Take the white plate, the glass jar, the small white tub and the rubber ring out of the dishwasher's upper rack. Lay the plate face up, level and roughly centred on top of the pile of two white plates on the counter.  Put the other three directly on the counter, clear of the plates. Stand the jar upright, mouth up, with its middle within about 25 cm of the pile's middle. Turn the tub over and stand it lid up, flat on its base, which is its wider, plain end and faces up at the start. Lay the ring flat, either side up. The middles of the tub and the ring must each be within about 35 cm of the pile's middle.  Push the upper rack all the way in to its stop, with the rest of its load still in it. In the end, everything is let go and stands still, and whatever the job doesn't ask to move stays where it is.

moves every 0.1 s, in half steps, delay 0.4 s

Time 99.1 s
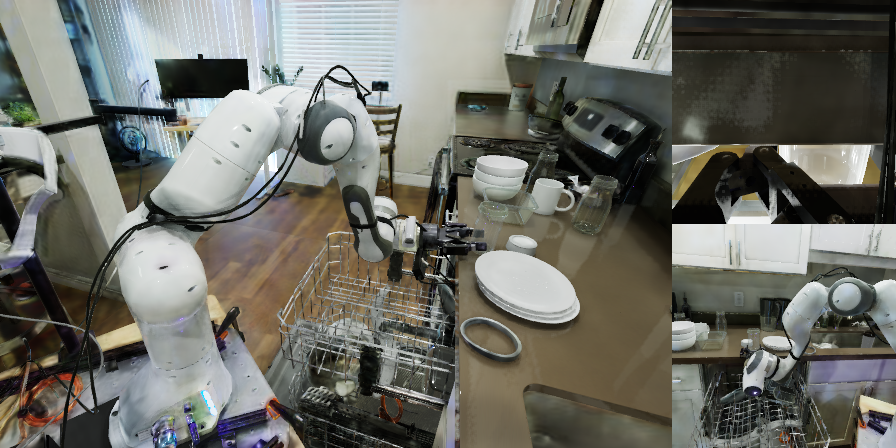C529 R602612436594487470530500595063e484531398

R498502501501500502522
R498502501501500502522
R498502501500500500522
R499502498500500500514
R499500498500500500506
hold
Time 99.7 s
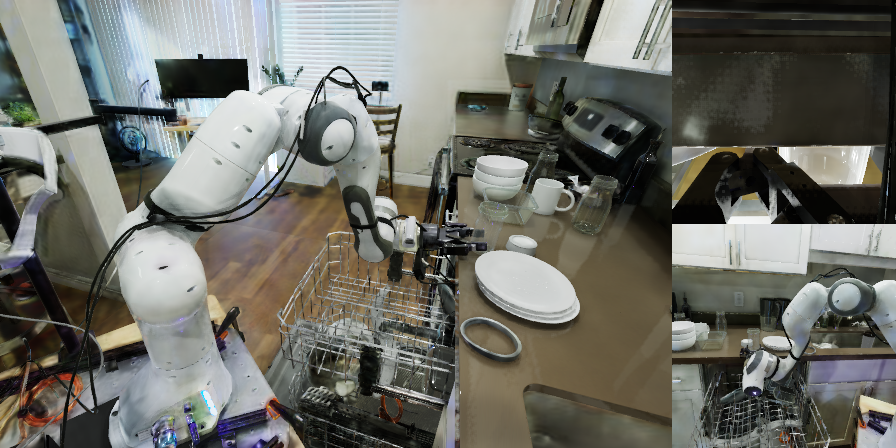C529 R602612436594486470530500595067e484531398

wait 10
R471500506
R443500516
R435498518
R414496525501500502460
R405492525499500503460
R413490518499500503460
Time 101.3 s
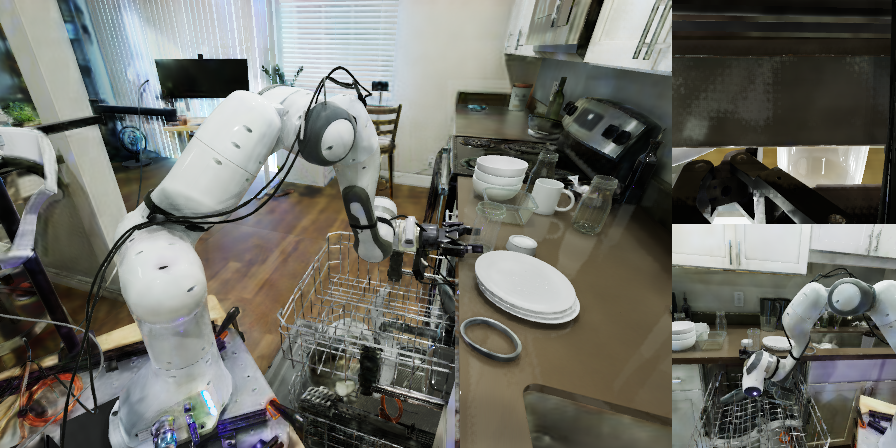C529 R601612436594486470530500595085e484531398

R409494520497500508460
R408500523498500514460e470464491
R403504526498500517460e471462488
R425498516496500513460
R426500514493502517465
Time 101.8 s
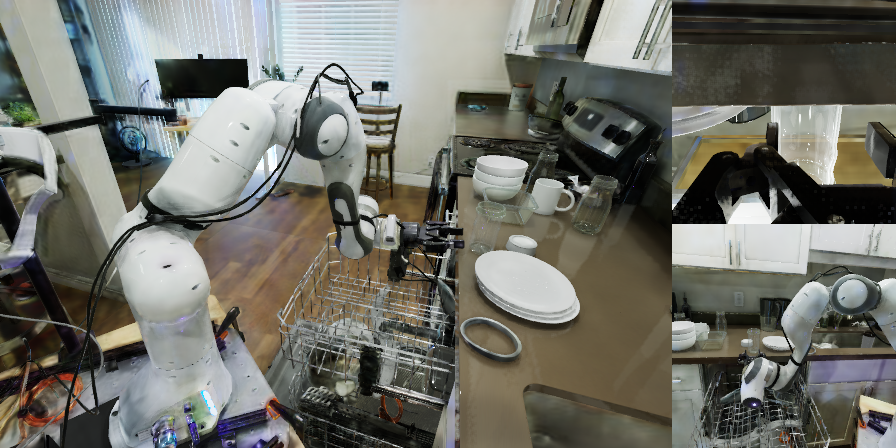C529 R589614442595487471529500596058e480529400

R424504515492502520475
R414510520491502523484
R431504518491500518493
R427506520490498521500
R423508522491498523500
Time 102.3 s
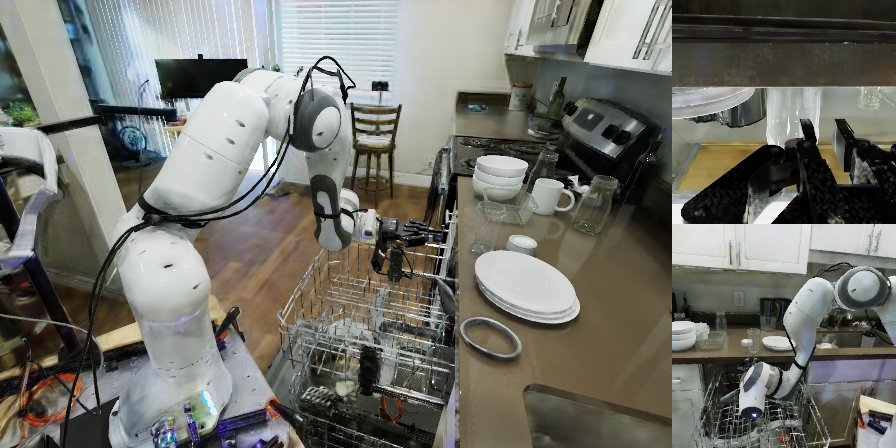C529 R576616447596494472528501596017e477525400

R411512528491498525500
R427508524492498520500
R426510527493496522500
R422512527491496523500
R412516530491496527500
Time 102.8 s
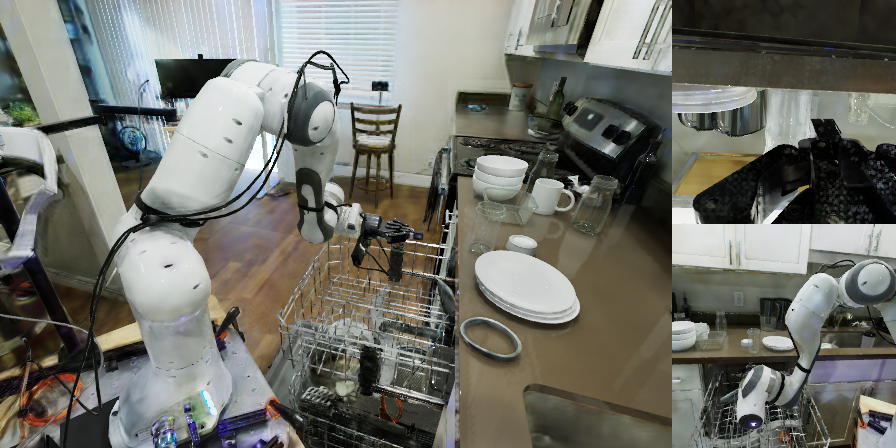C529 R562619452596504472528507596000e473522400

R429510524493498522500
R426510523493496522500
R422514523493496522500
R411520524492496524500
R429514519494496519500
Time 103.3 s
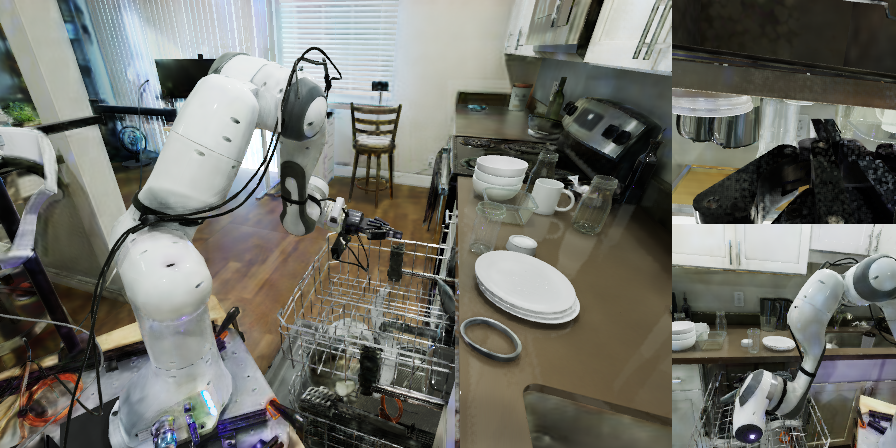C529 R548623458595514473526512596000e470520401

R424514519494496519500
R422516518492498520500
R409520520493498522500
R427514515493496517500
R424518515493496517500
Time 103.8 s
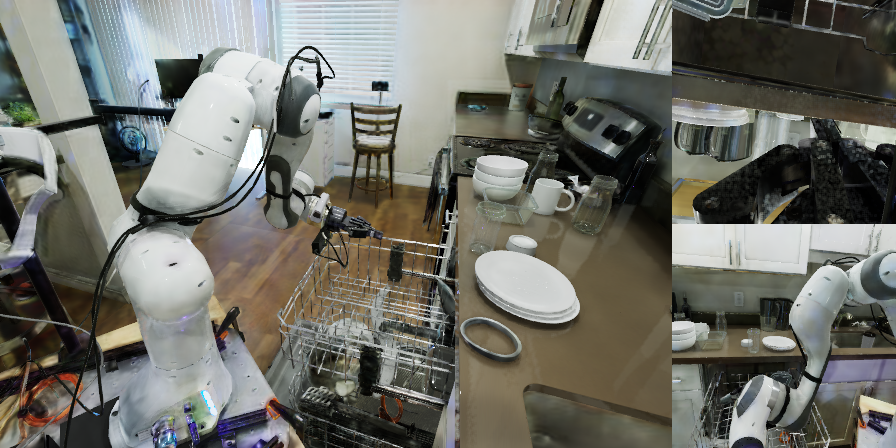C529 R535626462594523474523515596000e466519403

R420522510493496517500
R409526511492498520500
R427520511493498517500
R422522511493498517500
R420526510493498517500
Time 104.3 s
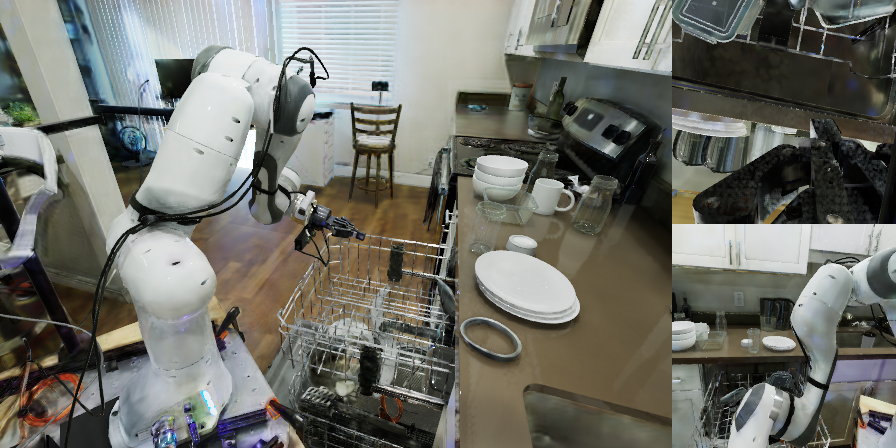C529 R522630465592530474521518596000e464519404

R408534510493498517500
R426528509494498514500
R423530508494498514500
R419530508494498514500
R407534508493500517500
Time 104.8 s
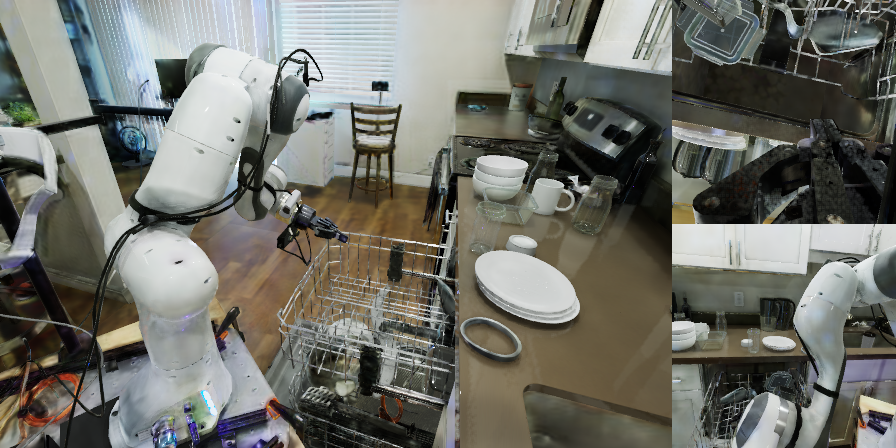C529 R510633467590536474519521596000e461519405

R425526507493500513500
R423528508495500512500
R420532510496502513500
R409536511494502514500
R427528511495502512500e483518527
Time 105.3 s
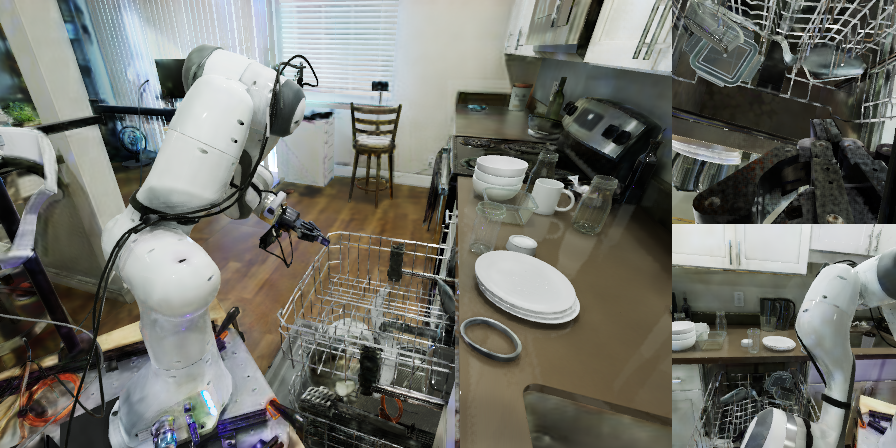C529 R494638469587543476515524596000e459520408

R433542510497504511500e484528533
R437556508496504509500
R439566509497504511500
R455586505496504509500
R471592504497504506500
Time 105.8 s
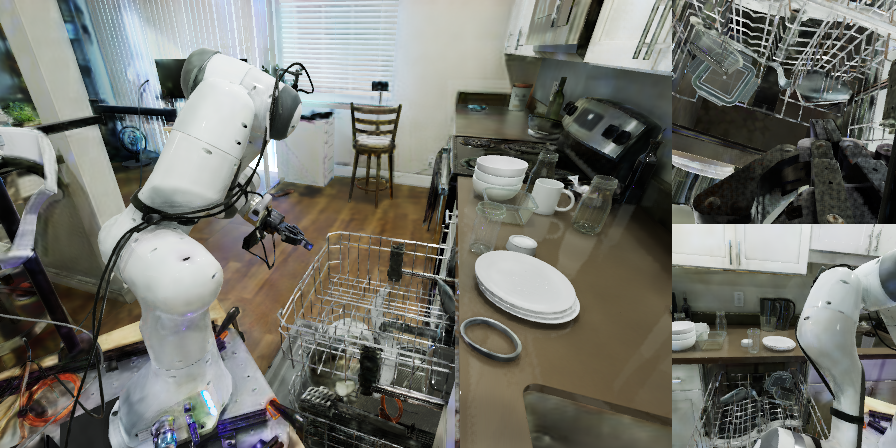C529 R481643470584549477511527596000e457523412

R484592504498504505500
R491572509
R495562512
R497552515
R497548515
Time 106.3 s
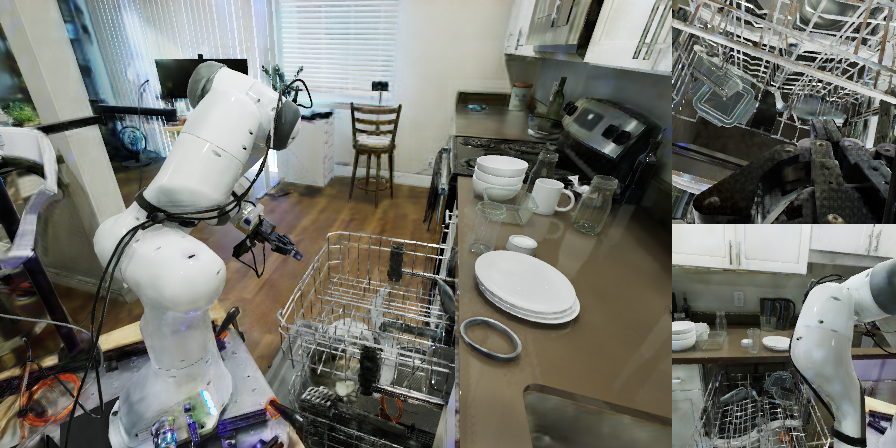C529 R473655470582552475510529595000e456529418

R497544515
R496540513
R496536513
R496534513
R494532514e483518515
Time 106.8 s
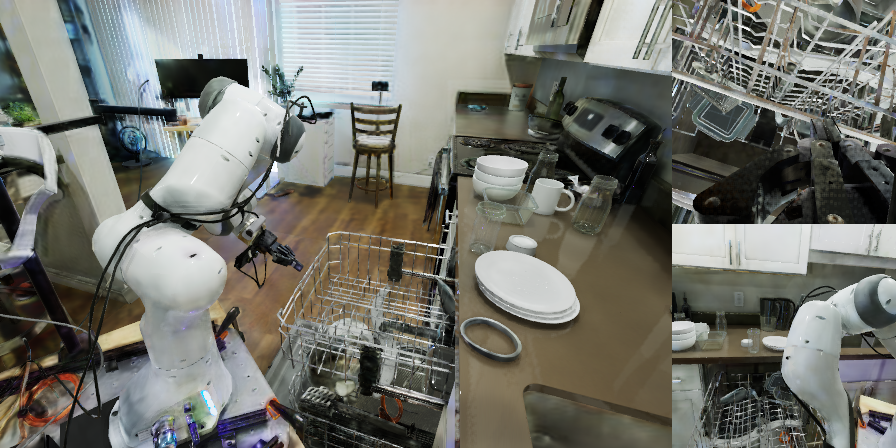C529 R474664469581552474511530595000e458536422

R494532514e481518516
R493528513
R493520513
R493516513
R493512513
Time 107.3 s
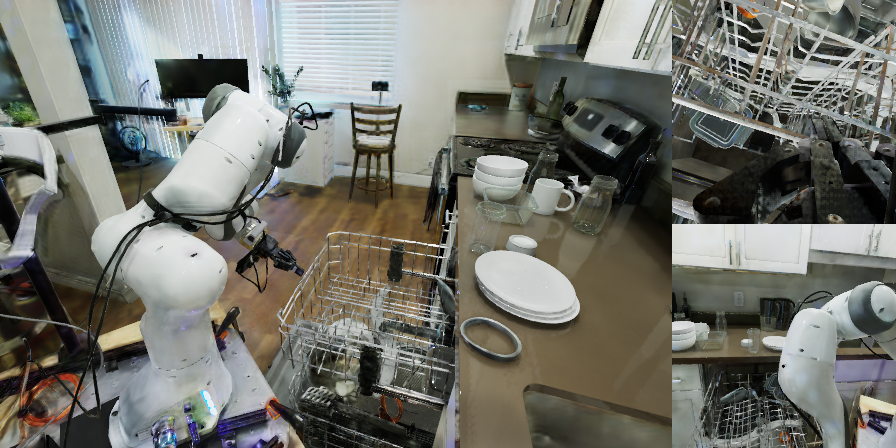C529 R474668469581552474512530595000e458539423

R493512513
R492512511
R493510508
R496506505
R496504502
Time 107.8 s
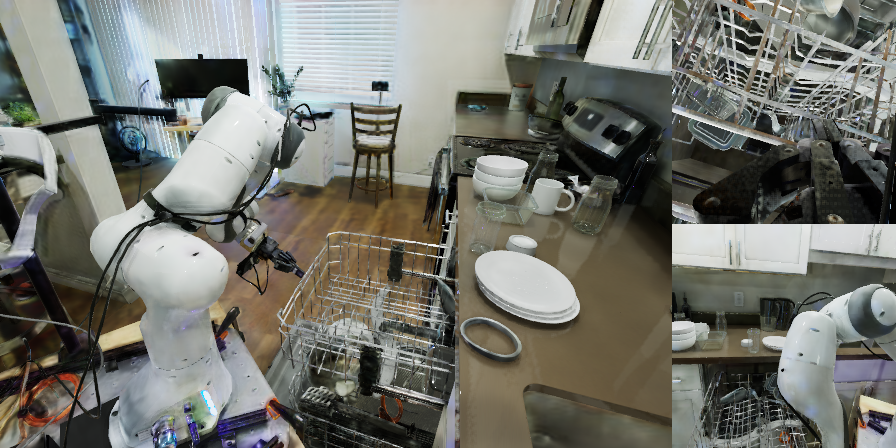C529 R474670470581552474511529595000e457540424

hold
hold
hold
hold
R516500492
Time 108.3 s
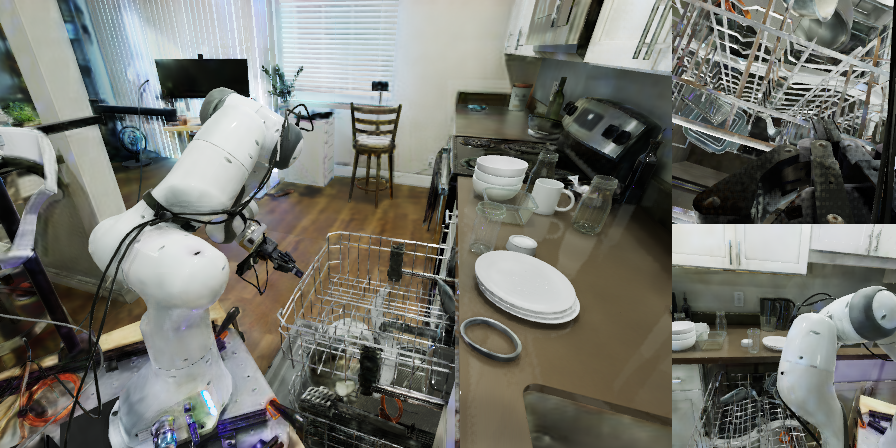C529 R474671471581553475510529595000e456541425

R532500488
R547498482
R555496480
R571492476
R585490472
R500500500500500500500
R500500500
R492500502
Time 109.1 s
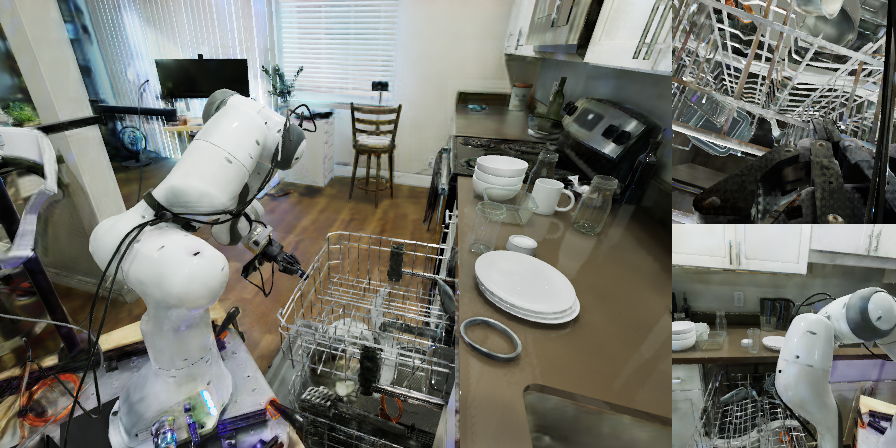C529 R478673470581552473513529595000e457541425

R494500501
hold
hold
hold
R503494496
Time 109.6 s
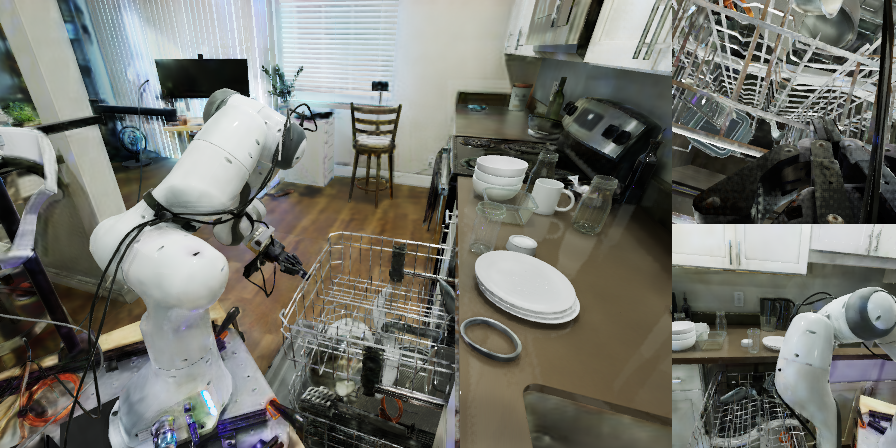C529 R479673470581553473513528595000e458541424

R507490496497496499500
R512488494
R517486493
R519486493
R522486491
R528486490
R528486490
R528486490
R528486490
R528486490
R528486490
R527488491
R524488490
R520492492
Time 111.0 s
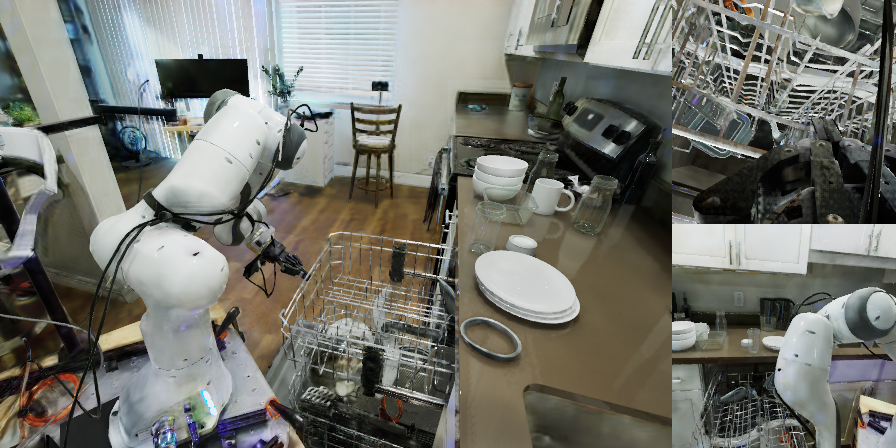C529 R480673469580553473513529595000e458541424

R514494493
R506498495
hold
hold
R496502500
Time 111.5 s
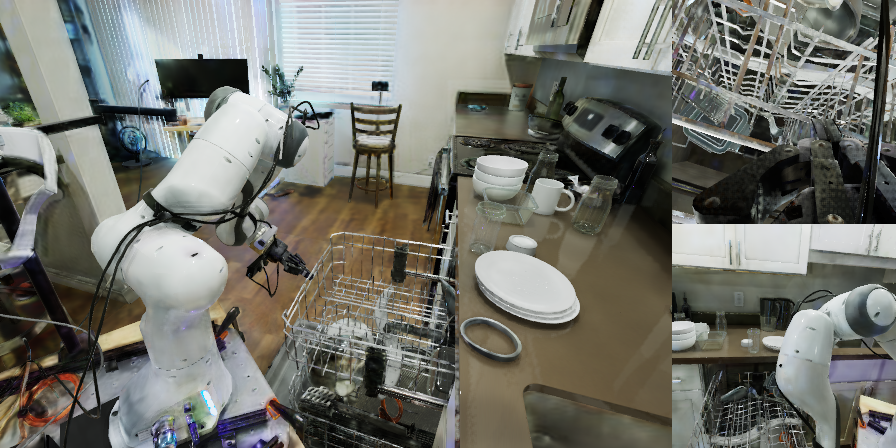C529 R483672469581552474511529595000e459539423

R496502500
R496502500
R496502500
R496502500
R496502500
R496502500
R496502500
R504502498
R509502495
R522502491
R536502488
R558502481
R577502474
R598502467
R611502462
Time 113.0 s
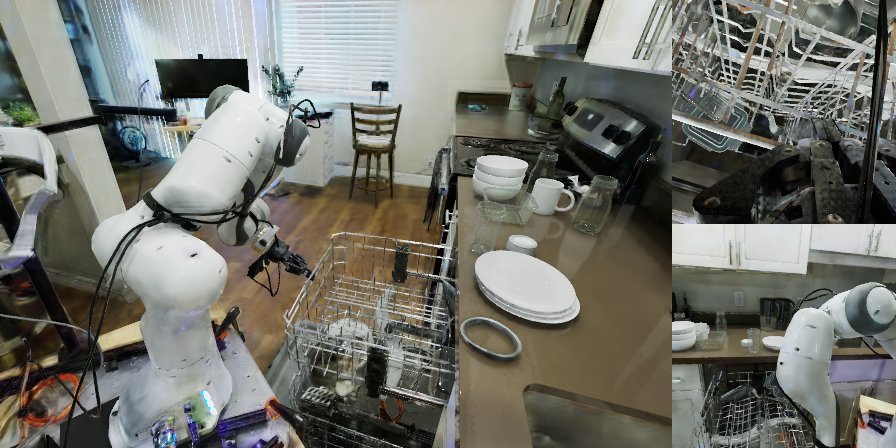C529 R484671468581552474511529595000e460538422

R598502467
R600502466
R600502466
R596502468
R601502465
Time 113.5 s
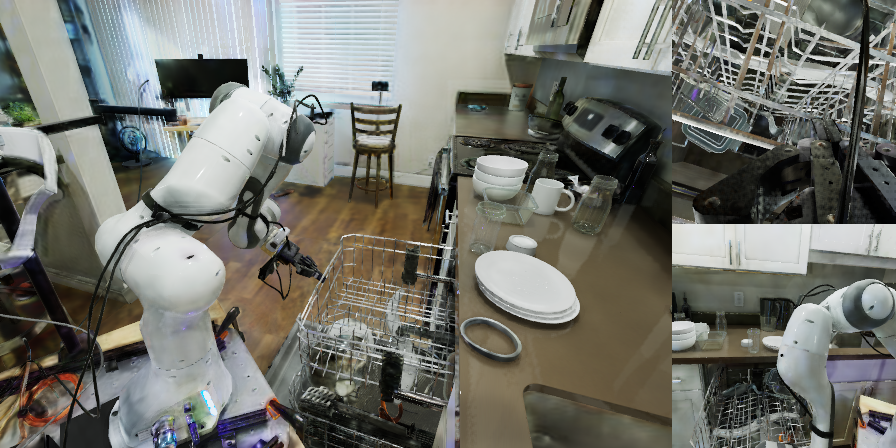C529 R494671465581553475511529595000e464536419

R605502463
R601502465
R605502463
R609502462
R603500464
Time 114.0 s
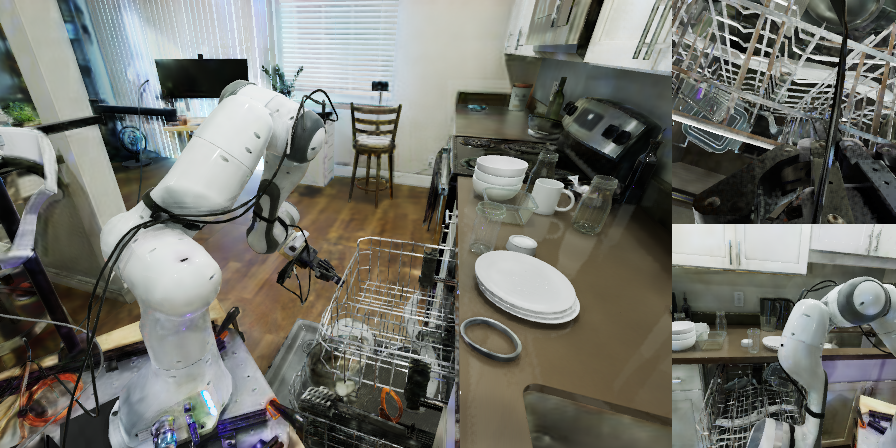C529 R508671460581553475511529595000e468534415

R607500463
R609500462
R605500463e526502480
R609502463e527506482
R611502462
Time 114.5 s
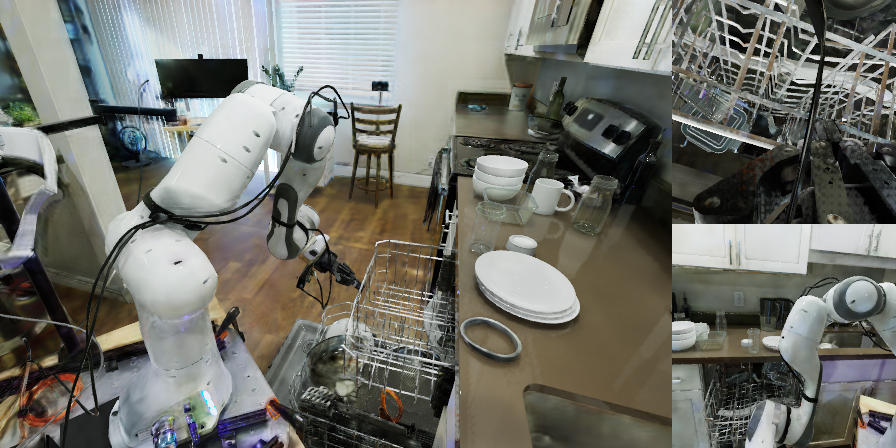C529 R525671455581553475510529595000e474533410

R608502464
R611502462
R617502460
R613502462
R619500461498504496500
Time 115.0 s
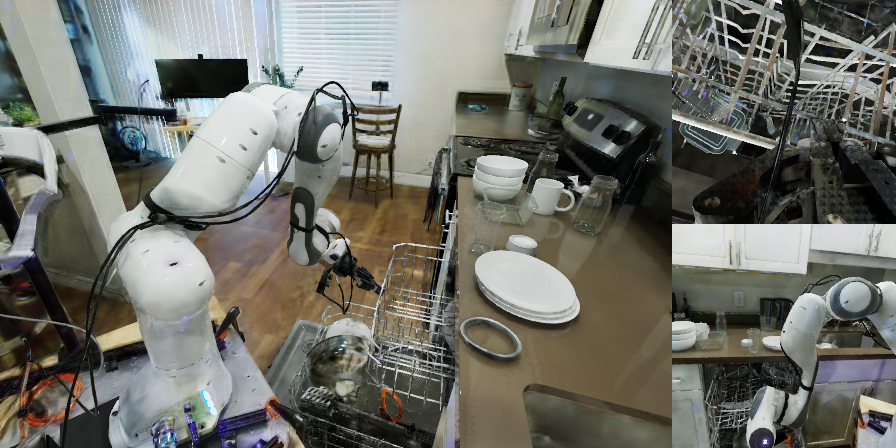C529 R541671450581553476510529595000e478532406

R624500460497504495500
R618500463497504495500
R623500463497504495500
R626500461497504495500
R623500463497504495500
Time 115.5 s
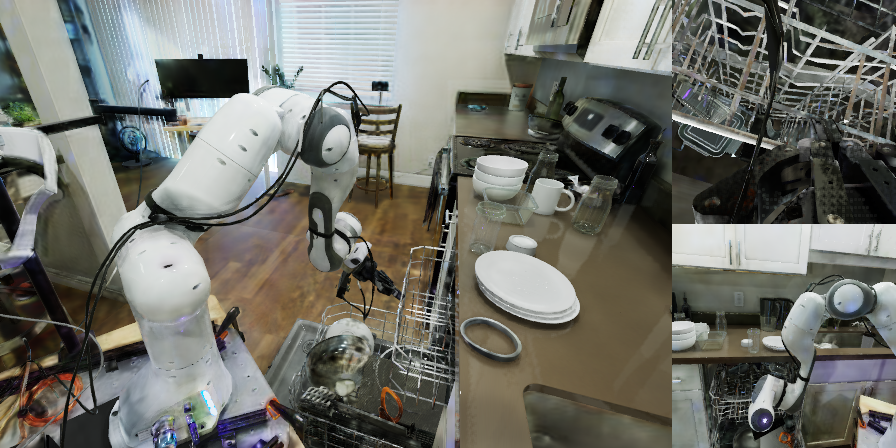C529 R554671445580555476509528595000e482533403

R626500461497504495500
R631500461497504495500
R613500466496502493500
R610500468496502493500
R604500471496502493500
